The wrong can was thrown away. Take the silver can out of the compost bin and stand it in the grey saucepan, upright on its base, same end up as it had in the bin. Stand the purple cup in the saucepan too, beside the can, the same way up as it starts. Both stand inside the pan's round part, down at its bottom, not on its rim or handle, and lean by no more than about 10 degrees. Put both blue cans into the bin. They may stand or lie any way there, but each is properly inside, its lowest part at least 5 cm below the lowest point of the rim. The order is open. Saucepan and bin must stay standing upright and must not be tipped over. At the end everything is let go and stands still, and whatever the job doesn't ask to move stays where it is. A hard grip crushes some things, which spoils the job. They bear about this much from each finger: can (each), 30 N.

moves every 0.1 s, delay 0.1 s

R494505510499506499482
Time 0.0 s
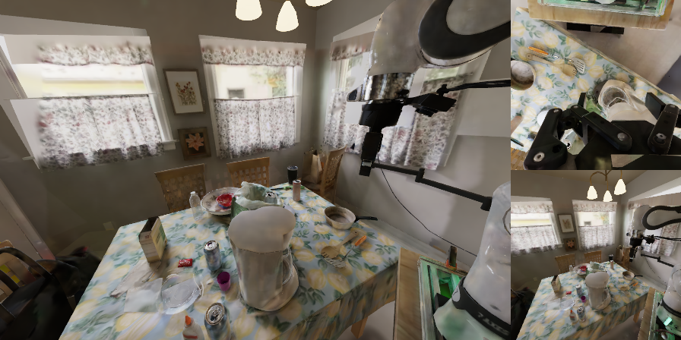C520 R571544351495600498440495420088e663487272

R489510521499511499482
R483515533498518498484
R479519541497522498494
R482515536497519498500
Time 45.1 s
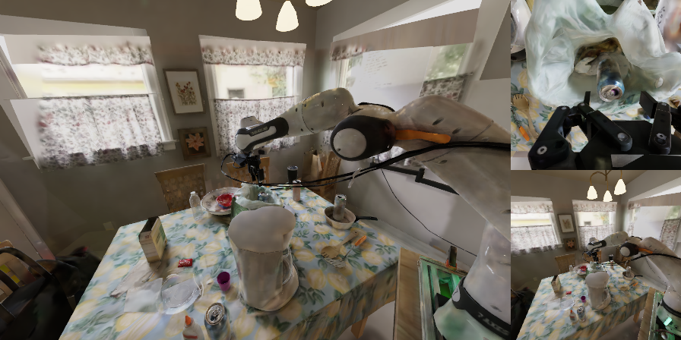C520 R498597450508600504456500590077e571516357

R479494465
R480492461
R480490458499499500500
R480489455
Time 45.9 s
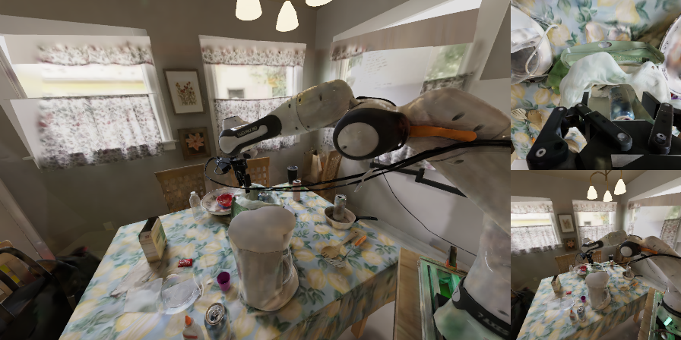C520 R482595430508600505454499589080e566512348

R489492461
R485492456498499502500
R489493463
R488493460
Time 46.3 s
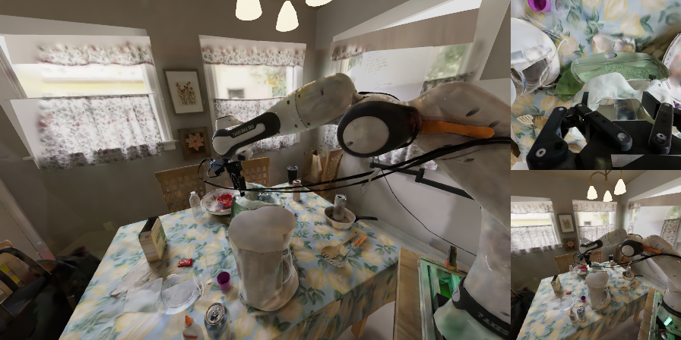C520 R477594421507600505454499589080e565509344

R489493458
R486492454498499501500
R491493462
R490493460498498501500
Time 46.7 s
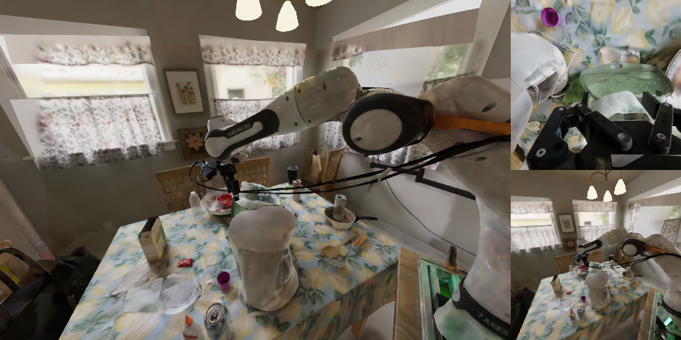C520 R471593410507600504453499588080e564507340

R491494459
R489494454498498501500
R493494463
R493494460
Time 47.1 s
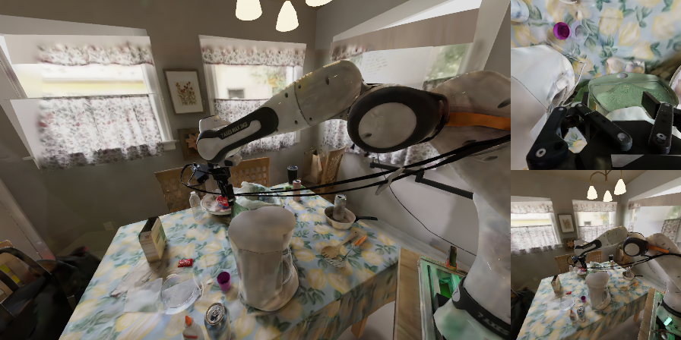C520 R466592400506600504452499588080e563505336

R493495457498499501500
R491495452498498502500
R495495461
R496496459
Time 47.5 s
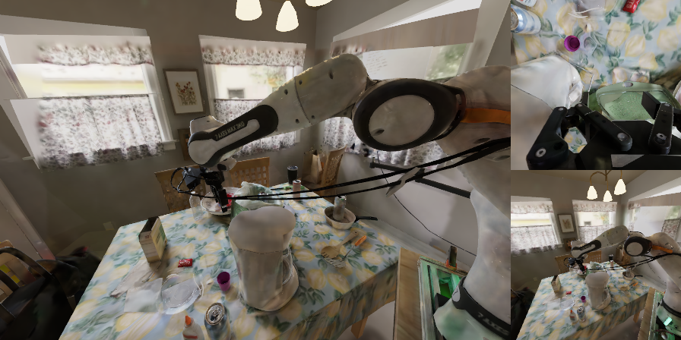C520 R462592389505600504451499587080e563503332

R498498457
R497499452498498501500
R500499461
R501501459
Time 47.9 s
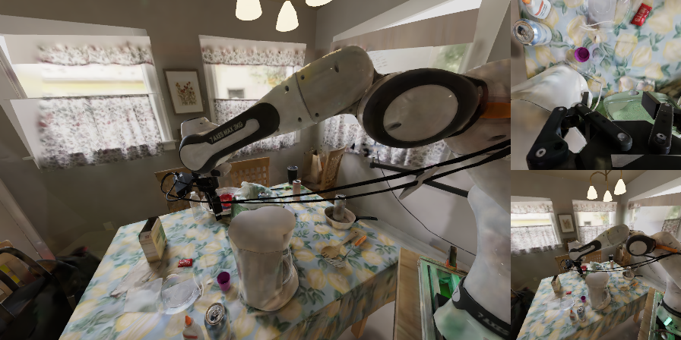C520 R458593378504600503449499586080e563501328

R503503457498499501500
R503505452498498501500
R504503461
R507505459
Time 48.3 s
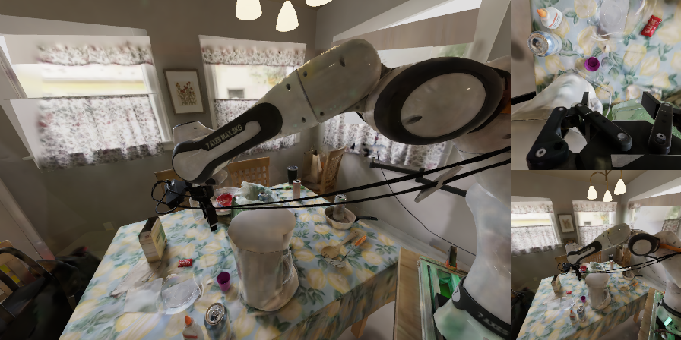C520 R456595367504600503448500585080e563499324

R509507458499499501500
R510511453
R510507462499499501500
R513509461
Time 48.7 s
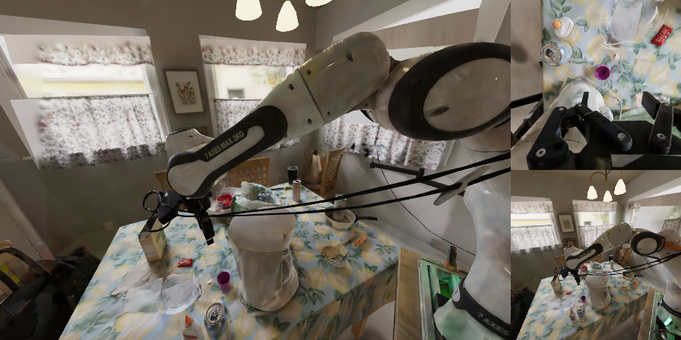C520 R456599357503600503447499585080e564498321

R515511461498499501500
R517515457
R516511466
R517512464499498501500
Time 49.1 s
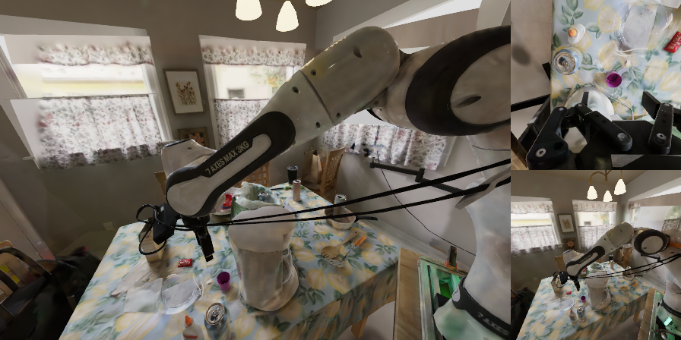C520 R457604347502600502447500585080e564496317

R518513463
R519517458
R517511466
R517514466499499501500
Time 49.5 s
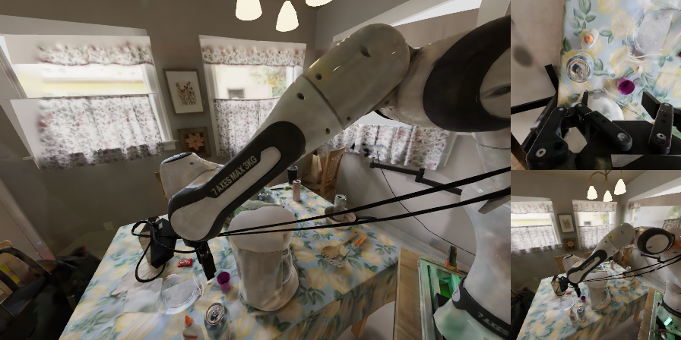C520 R459610337502600502446499584080e565495315

R517516468
R517517469
R516516471
R514514477
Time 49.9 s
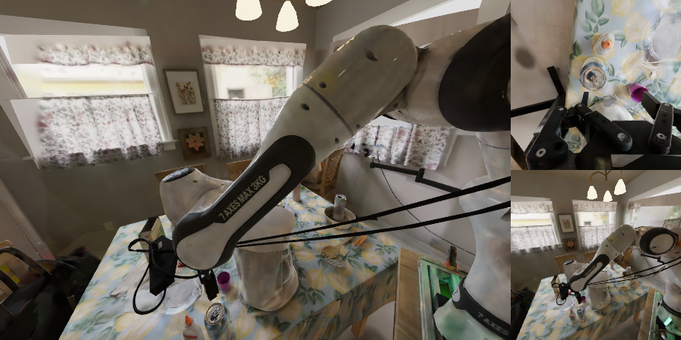C520 R462617329501600502445499584080e565494312

R511513484499499501500
R509512489
R507511491
R505510492
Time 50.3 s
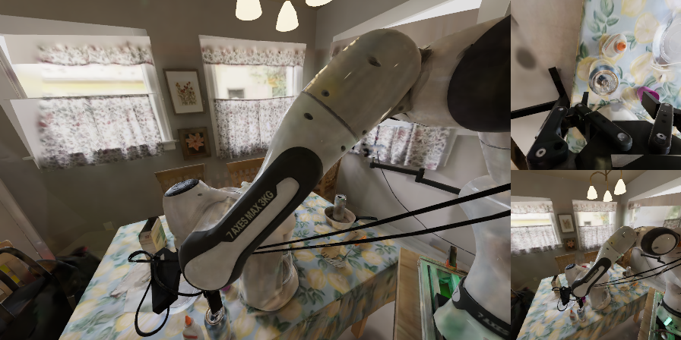C520 R464622325501600502445499583080e565494311

R504510491
R503510491
R503510491
R503510491
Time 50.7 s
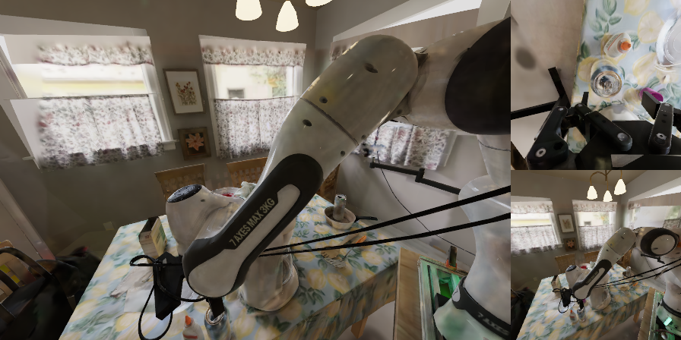C520 R465624324501600501444499583080e564495311

R503507492
R502504493
R502501494
R502500494
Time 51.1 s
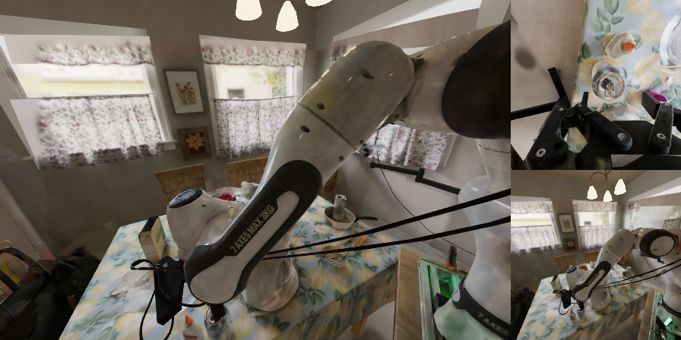C520 R465627323501600502444499583080e563496311

R502500494
R502500494
R502500495
R502499497
R502499499
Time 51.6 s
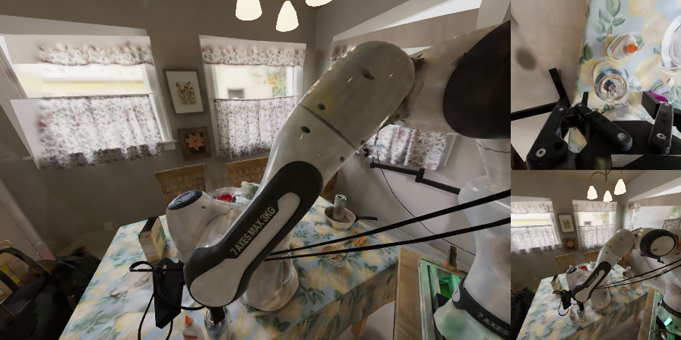C520 R465627322500600501444499583080e563496310

R502498500
R502498501
R501498501
R501498501
R501497501
R501498500
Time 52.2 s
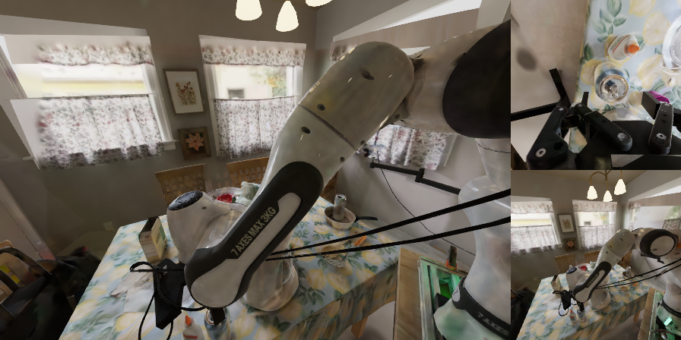C520 R465627322500600501444500583080e563496311

R501498500
hold
hold
hold
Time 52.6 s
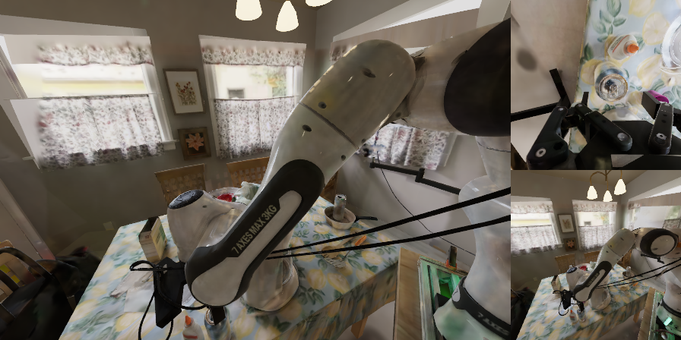C520 R466627322500600501444500583080e564496311

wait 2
R497512502
R494523504500500502500
R494534505
R494543504
R495544503
R494540501
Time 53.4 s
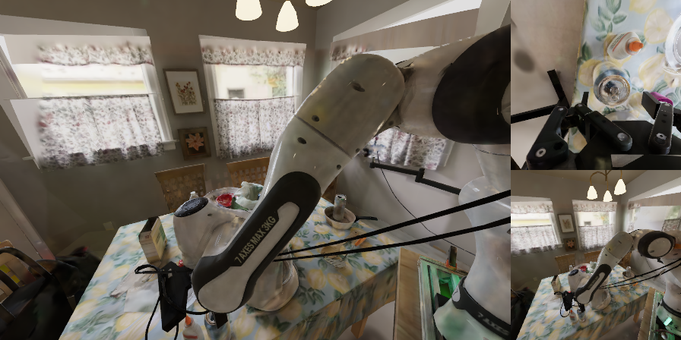C520 R466633323499600501445499583080e562498311

R495529500499499499500
R495519500
R493510500
R491506501
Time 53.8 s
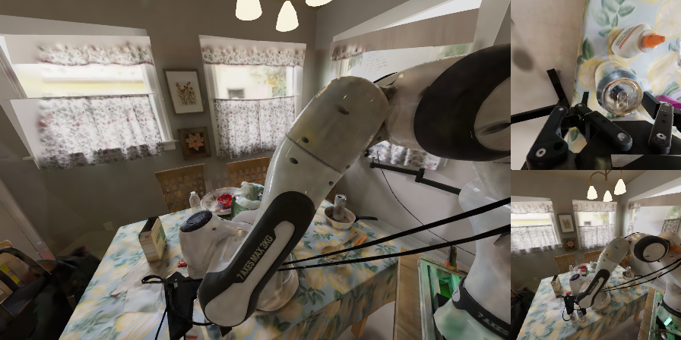C520 R468640323500600501445499583080e559501311

R491506501
R491506501
R491506500499499500485
R492506500499499499485
R494506500499499499488
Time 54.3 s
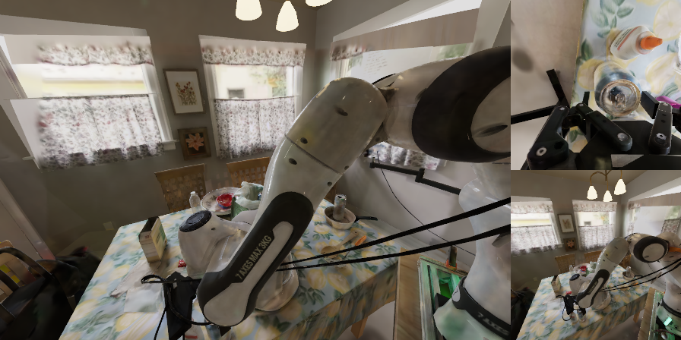C520 R467641323500600501445499583073e558502312

R497505499
R500504499
R502504499
R503504499
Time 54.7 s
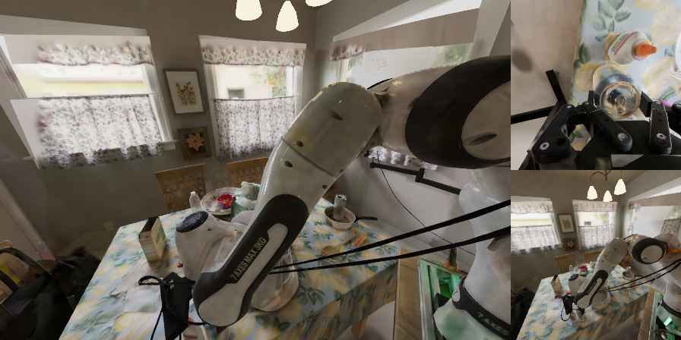C520 R465641323500600501444499583066e557503312

R503504499
R504504499
R504504499
R504504499
R506494499
R508484499499501497500
R507468503
R506452507
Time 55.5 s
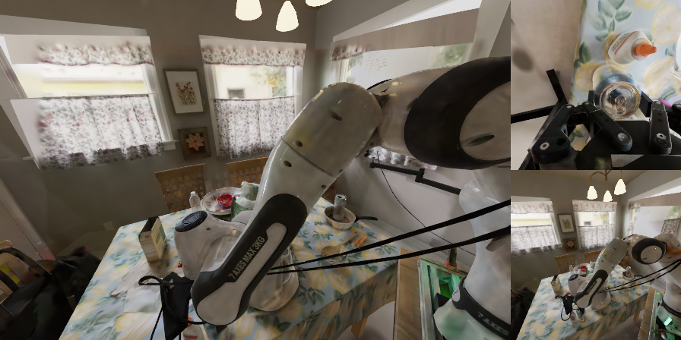C520 R465641323501600500444500583066e558503312

R501439518499500500500
R500432526
R499433534499500502500
R500437537
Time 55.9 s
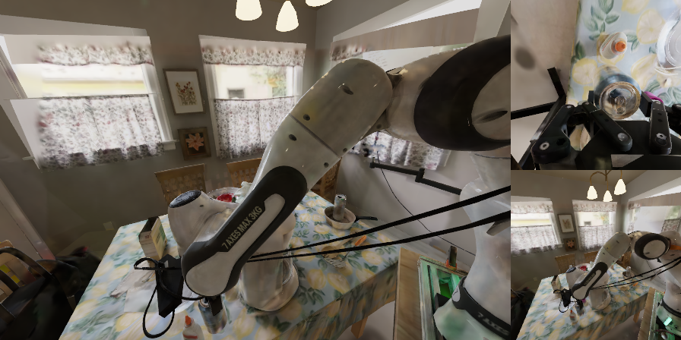C520 R462627329501600500444501583066e561499314

R500445535
R500451532500500501500
R502466519
R504478508
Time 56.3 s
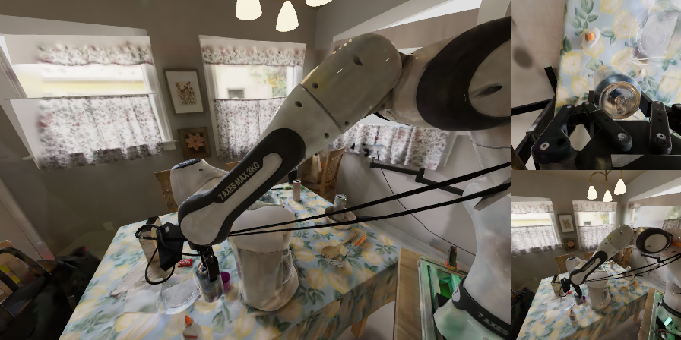C520 R460613340499600499443500582066e565495317

R507488500
R508491497
R508492497
R508492497
R507492497
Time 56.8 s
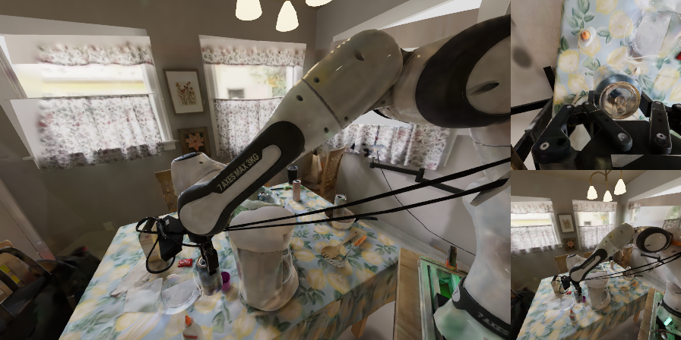C520 R460611342499600499443500582066e566494317

R507492498
R506495498
R505498499
R504501500
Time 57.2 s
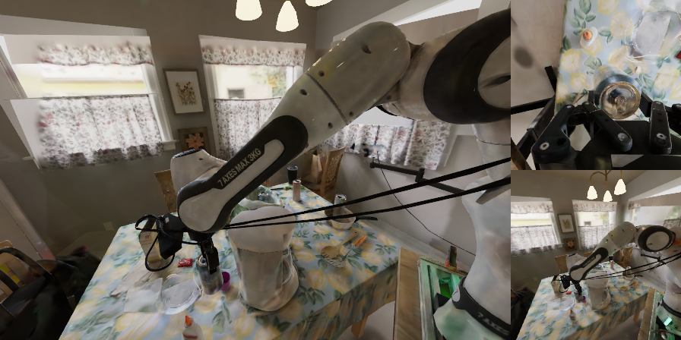C520 R461608341499600499443500582066e567493317

R502502501
R500502501
R498501501
R497500500
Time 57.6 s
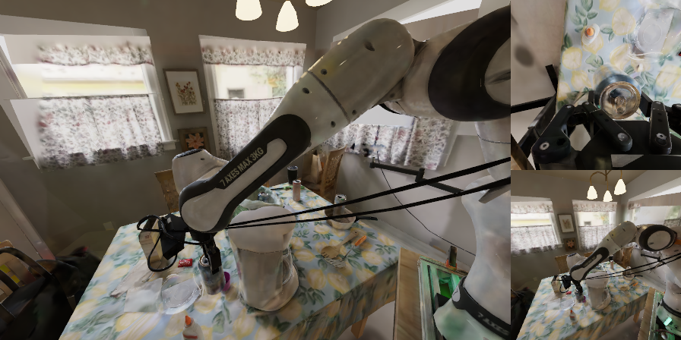C520 R462609341500600499444500583066e568492316

R496500500
R496500500
R496500500
R496500500
R497500500
R497500500
R498501500
hold
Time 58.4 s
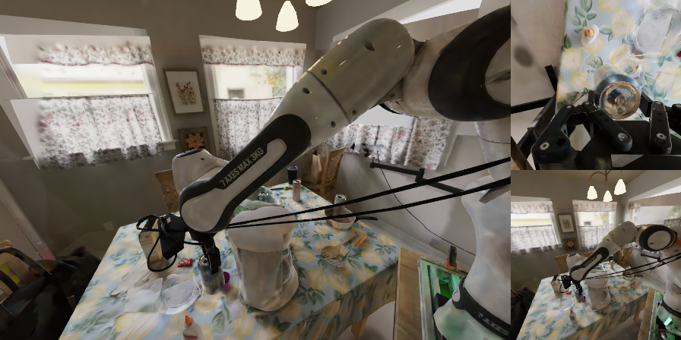C520 R462609341499600499443500582066e568492316

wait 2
R496487514
R493474528
R492459545
R495450557
R500447564
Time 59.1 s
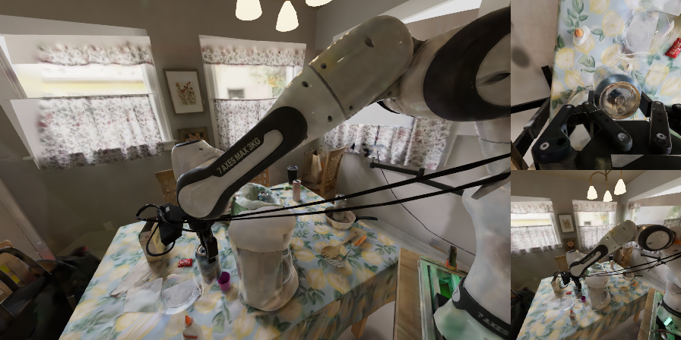C520 R459602348497600501444498583066e568492318

R504448565
R510452565498499499500
R514456564497499499500
R518465557497499499500
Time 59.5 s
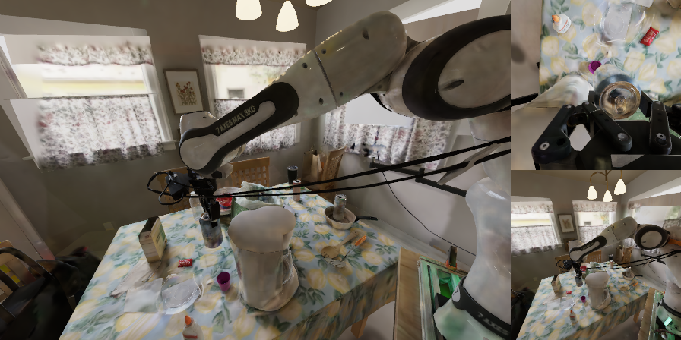C520 R459586368497600501444498583066e570492323

R521473550498499498500
R522478544
R517486530498499498500
R520487529
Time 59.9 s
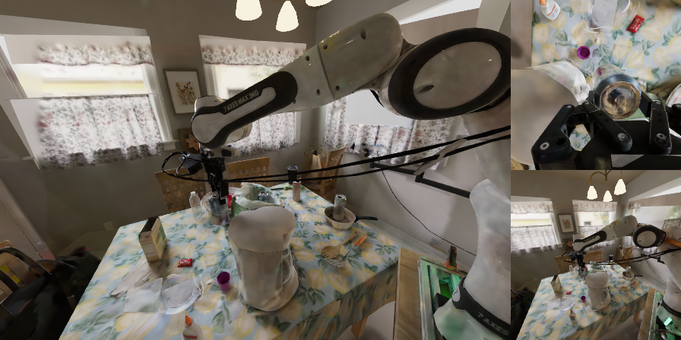C520 R464578384496600500444498583066e572492328

R523488531498499499500
R528487536
R526489530
R529489530497499499500
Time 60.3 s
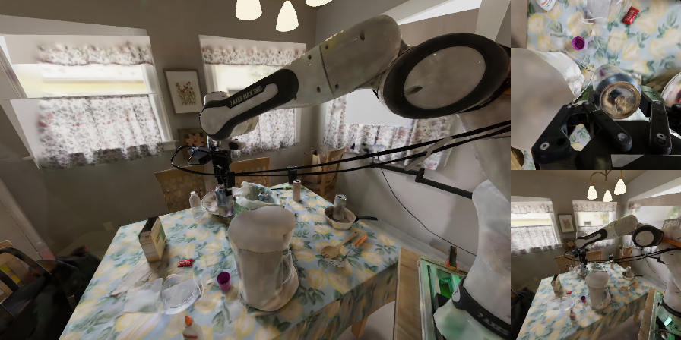C520 R468575393496600500443498582066e573492331

R531490530497499499500
R534490533497499500500
R529492527
R531492527
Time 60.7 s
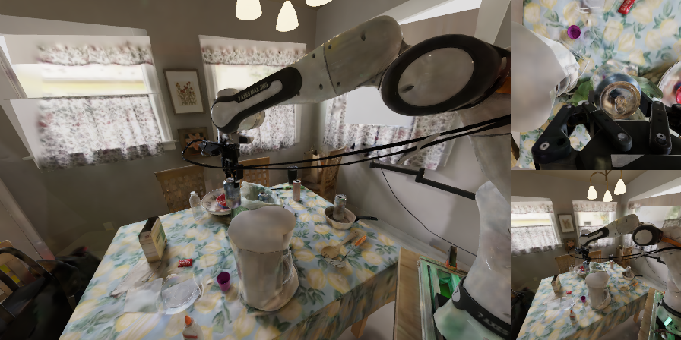C520 R475572403494600499442498582066e576491334

R532493528497499499500
R535493531497499499500
R530494526497499499500
R531495528
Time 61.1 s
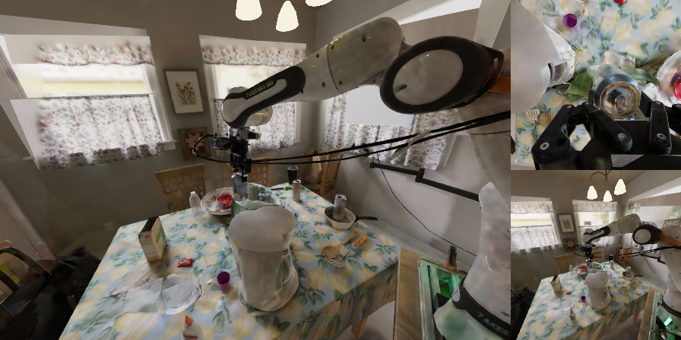C520 R482570412494600498442498581066e578490337

R531495530
R533496534
R527497528497499499500
R526504530
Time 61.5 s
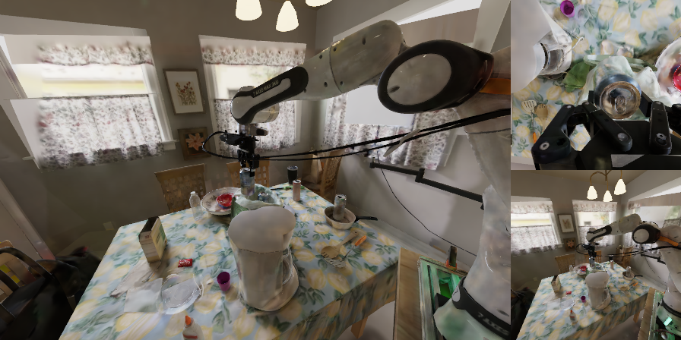C520 R490569422493600498442498581066e580491340

R524511532
R525518537
R519517530
R514527525
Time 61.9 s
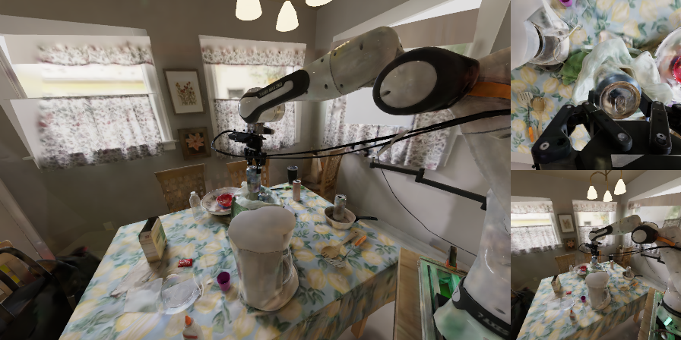C520 R497571430493600496441499581066e582492343

R509535520
R507542518
R505549516
R505553513
